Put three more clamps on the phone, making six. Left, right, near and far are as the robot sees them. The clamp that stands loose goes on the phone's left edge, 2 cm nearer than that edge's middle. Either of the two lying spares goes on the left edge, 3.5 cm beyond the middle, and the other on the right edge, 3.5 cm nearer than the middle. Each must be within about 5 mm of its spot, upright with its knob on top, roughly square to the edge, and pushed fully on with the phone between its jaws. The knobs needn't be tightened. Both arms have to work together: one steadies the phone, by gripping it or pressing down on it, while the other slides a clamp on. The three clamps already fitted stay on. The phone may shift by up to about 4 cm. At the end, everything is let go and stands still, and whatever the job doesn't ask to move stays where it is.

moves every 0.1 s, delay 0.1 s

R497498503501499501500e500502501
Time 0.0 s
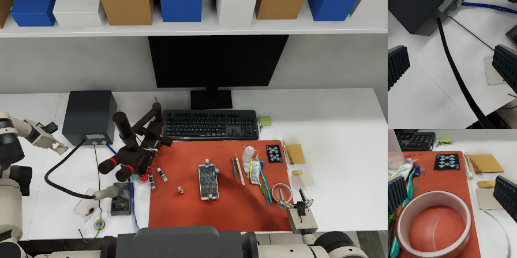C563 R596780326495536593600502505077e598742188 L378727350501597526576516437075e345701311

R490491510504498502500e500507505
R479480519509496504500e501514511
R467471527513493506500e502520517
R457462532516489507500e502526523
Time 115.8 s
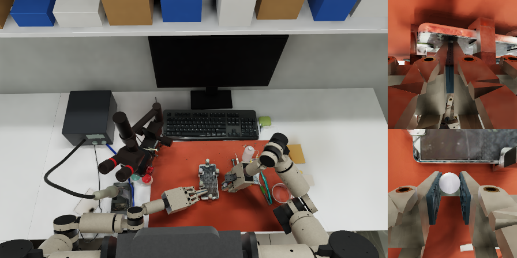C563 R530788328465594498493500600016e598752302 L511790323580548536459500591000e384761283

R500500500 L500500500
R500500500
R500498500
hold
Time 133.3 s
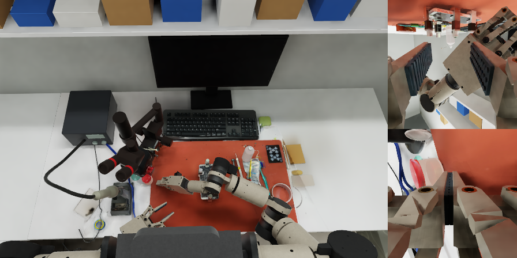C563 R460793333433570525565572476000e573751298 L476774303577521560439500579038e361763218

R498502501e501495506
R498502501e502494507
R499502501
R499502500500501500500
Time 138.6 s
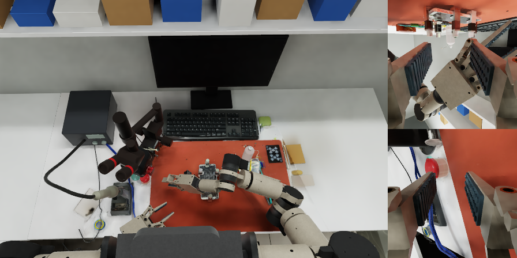C563 R470780330433570525565572476029e583746306 L476774303577521560439500579038e361763218

R509490498
R506493499
R507493499500501500508
R509491498500501500508e503505496
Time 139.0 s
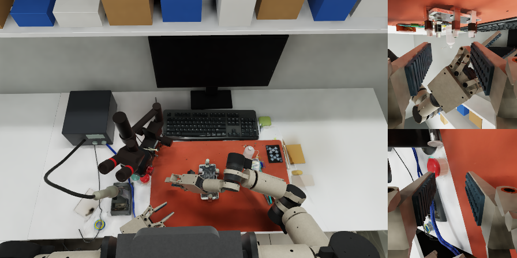C563 R474776329433570525565571475031e586745307 L476774303577521560439500579038e361763218

R509490498500500500506e503505496
R507491497
R506493498
R506494499
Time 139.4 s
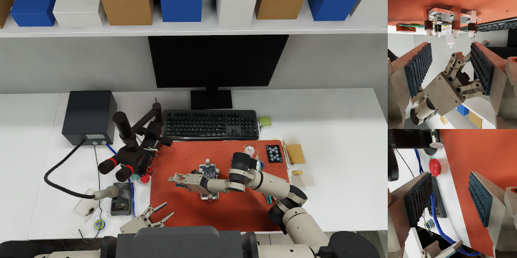C563 R477773328433570525566571476036e587746307 L476774303577521560439500579038e361763218

R503496500
hold
hold
hold
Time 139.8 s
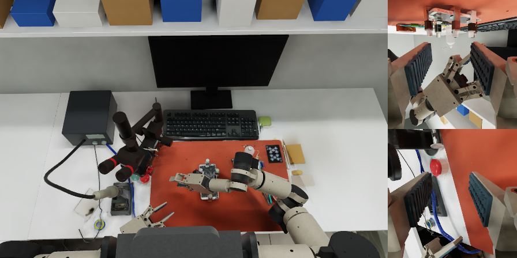C563 R479772328433570525566571476036e587746307 L476774303577521560439500579038e361763218

hold
hold
hold
hold
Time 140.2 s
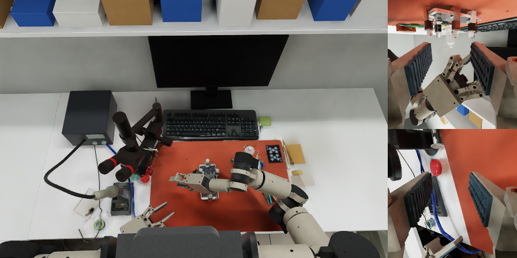C563 R479771328433570525565571476036e587746307 L476774303577521560439500579038e361763218

hold
hold
hold
hold
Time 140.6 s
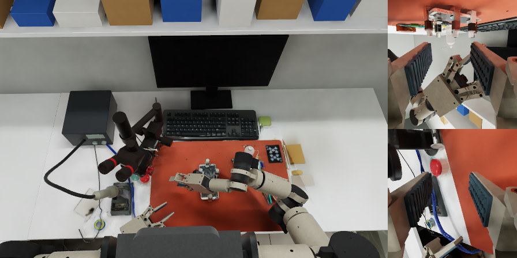C563 R479771328433570525565571475036e587746307 L476774303577521560439500579038e361763218

hold
hold
hold
hold
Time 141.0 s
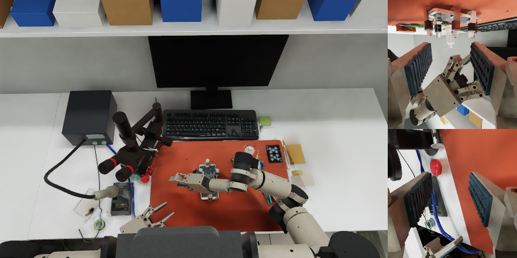C563 R479771328433570525565571475036e587746307 L476774303577521560439500579038e361763218

done
